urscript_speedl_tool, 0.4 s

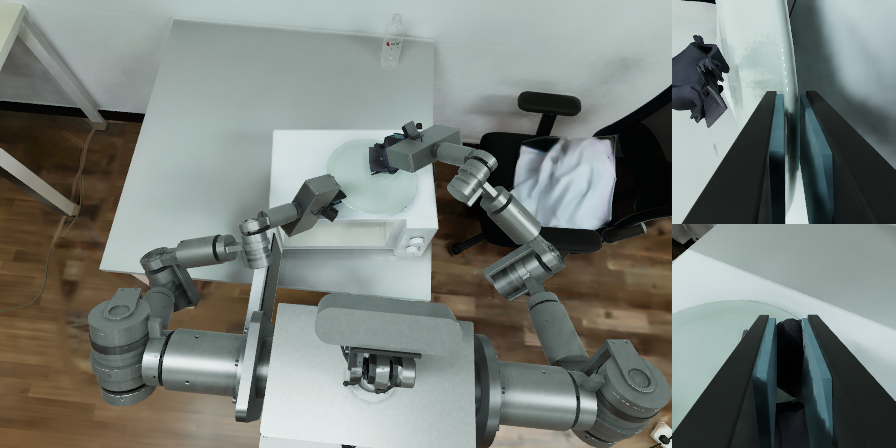R 161 945 598, -50 65 57, 82 16 55, 10. L 20 1006 474, 63 58 51, -46 81 -36, 6. Camera 1063, 1 93 37, 100 -2 0

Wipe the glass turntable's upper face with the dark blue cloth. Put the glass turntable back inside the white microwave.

speedl(in_tool([-0.032, -0.021, 0.028, 0.01, 0.00, 0.01]), a=5) # right
rq_move(255) # right
speedl(in_tool([0.000, 0.000, 0.000, 0.00, 0.00, 0.00]), a=5) # left
rq_move(255) # left
